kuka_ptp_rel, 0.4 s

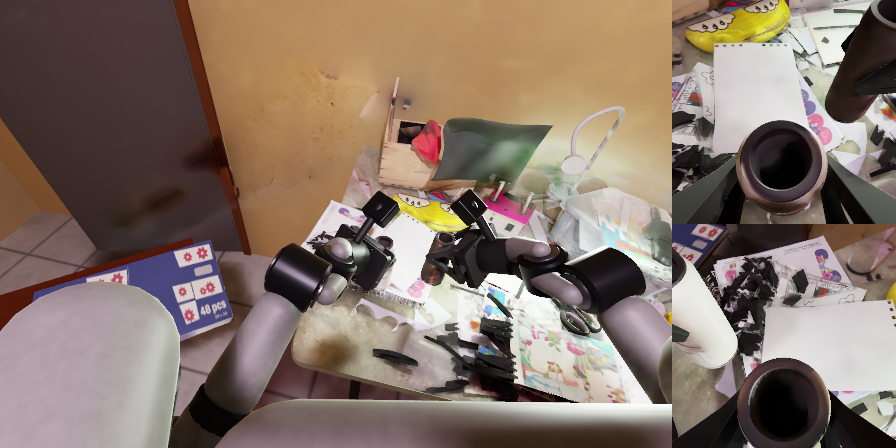R joints 22 46 9 -149 20 50 -35, 463 -130 161, 55 60 -58, 74 -68 0, 39. L joints 14 22 -30 -147 -13 65 -27, 455 -27 161, 55 -60 -58, -74 -68 0, 44. Torso joints 702. Base. Camera 64 58 618, 72 0 -70, 1 -100 1

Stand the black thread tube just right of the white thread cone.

R: GRIP(0.0)
L: GRIP(0.0)
SET_base({forward -20.0, left -1.7, turn_left -0.88})
